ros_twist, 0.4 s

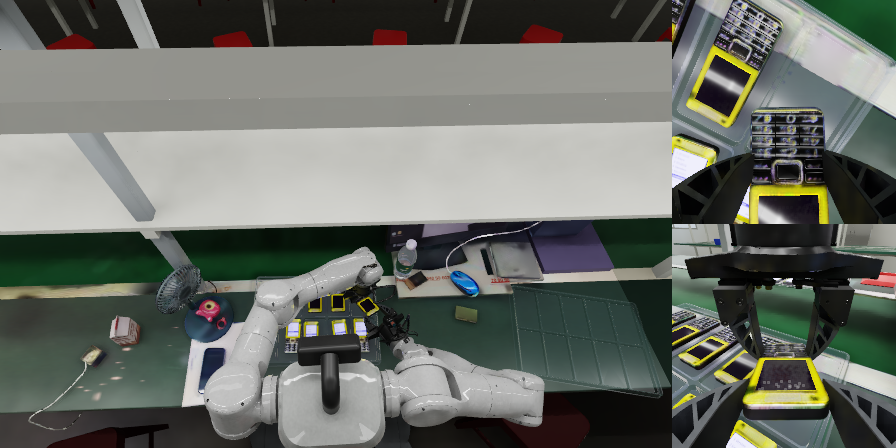R 335 -165 100, 83 44 -34, 47 -88 0, 55. L 399 -131 83, 0 0 -100, 46 -89 0, 55. Camera -135 3 1391, 55 -4 -83, -6 -100 1

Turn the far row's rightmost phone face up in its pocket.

right_twist: {linear: {x: -0.002, y: -0.002, z: 0.002}, angular: {x: -0.01, y: 0.01, z: 0.01}}
right_gripper: {position: 0.080}
left_twist: {linear: {x: -0.001, y: -0.001, z: 0.000}, angular: {x: 0.00, y: 0.00, z: -0.01}}
left_gripper: {position: 0.044}
